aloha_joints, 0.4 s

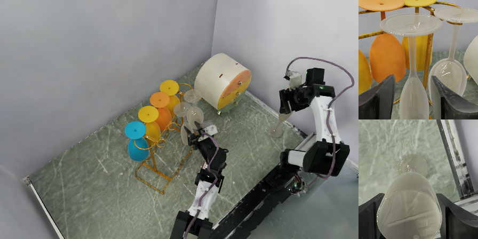R joints -50 58 60 -61 -17 -27, 168 -451 203, 55 -19 -82, -33 -94 -1, 53. L joints -62 90 54 51 -48 6, 323 -22 311, 96 -21 16, -23 -97 9, 38. Camera -65 369 1153, 43 -37 -82, -65 -76 0
[-1.086, 1.579, 0.937, 0.884, -0.841, 0.099, 0.44, -0.873, 1.015, 1.045, -1.064, -0.302, -0.465, 0.61]

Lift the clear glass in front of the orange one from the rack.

[-1.052, 1.628, 0.959, 0.902, -0.810, 0.085, 0.44, -0.874, 1.004, 1.007, -1.037, -0.307, -0.466, 0.43]
